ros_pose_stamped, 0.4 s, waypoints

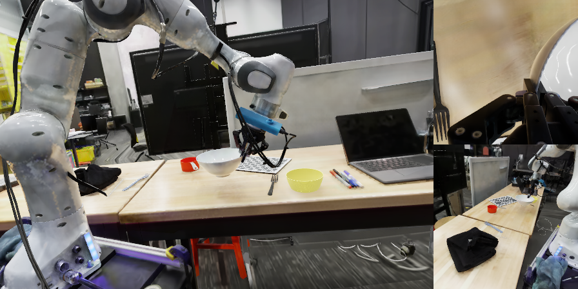R 426 -350 115, -1 46 -89, -1 89 46, 7. Camera -378 -590 367, 90 37 -23, 35 -93 -12
pose: {position: {x: 0.4263, y: -0.3499, z: 0.1146}, orientation: {x: 0.004, y: -0.971, z: -0.238, w: 0.004}}
gripper: {position: 0.0065}

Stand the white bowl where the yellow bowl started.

pose: {position: {x: 0.4198, y: -0.1992, z: 0.1022}, orientation: {x: 0.003, y: -0.971, z: -0.240, w: 0.003}}
gripper: {position: 0.0001}
